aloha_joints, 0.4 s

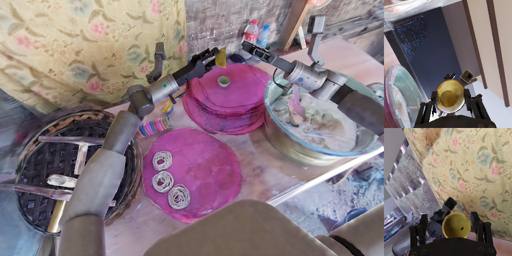R joints 97 91 -100 -99 120 4 41, 494 -297 391, 66 70 27, 73 -52 -45, 72. L joints -71 0 56 -49 -135 43 -14, 537 -225 347, 9 -96 26, -26 24 94, 44. Camera 105 32 711, 51 -22 -83, -39 -92 0
[-1.237, 0.008, 0.977, -0.851, -2.361, 0.759, -0.241, 0.61, 1.696, 1.585, -1.748, -1.734, 2.101, 0.062, 0.717, 0.99]

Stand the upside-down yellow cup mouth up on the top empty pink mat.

[-1.190, -0.024, 0.913, -0.883, -2.376, 0.723, -0.221, 0.53, 1.695, 1.585, -1.749, -1.734, 2.101, 0.063, 0.717, 1.00]
